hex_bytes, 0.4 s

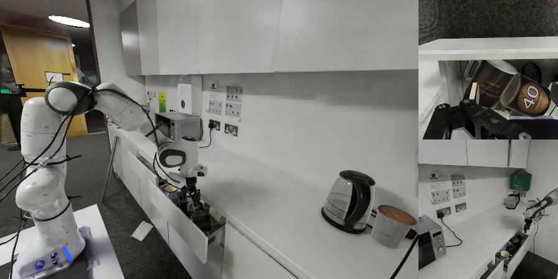R -79 572 717, 0 100 -1, -66 1 75, 88. Camera 571, 1 31 95, 100 -4 0

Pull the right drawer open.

7DA7D48AF800800800000
